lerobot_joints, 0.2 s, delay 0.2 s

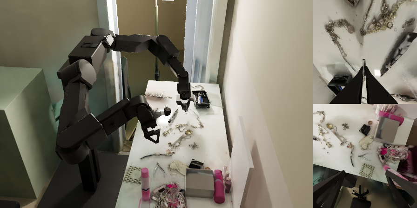R joints -32 69 29 -125 -70 -28 87, 358 -338 237, 32 9 -94, 25 -97 0, 99. L joints 77 -24 -105 71 57 -34 -56, 504 115 52, 13 1 -99, -99 4 -13, 6. Camera 455 -1309 1062, -8 82 -56, 100 9 0
{"right_j1.pos": -32.2, "right_j2.pos": 68.7, "right_j3.pos": 28.9, "right_j4.pos": -124.6, "right_j5.pos": -70.1, "right_j6.pos": -28.1, "right_j7.pos": 86.6, "right_grip.pos": 99, "left_j1.pos": 76.7, "left_j2.pos": -23.9, "left_j3.pos": -105.3, "left_j4.pos": 70.6, "left_j5.pos": 57.2, "left_j6.pos": -33.7, "left_j7.pos": -56.4, "left_grip.pos": 6}

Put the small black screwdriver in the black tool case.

{"right_j1.pos": -32.2, "right_j2.pos": 68.7, "right_j3.pos": 28.9, "right_j4.pos": -124.6, "right_j5.pos": -70.1, "right_j6.pos": -28.1, "right_j7.pos": 86.6, "right_grip.pos": 99, "left_j1.pos": 78.7, "left_j2.pos": -26.4, "left_j3.pos": -104.7, "left_j4.pos": 63.5, "left_j5.pos": 55.0, "left_j6.pos": -37.4, "left_j7.pos": -52.3, "left_grip.pos": 3}
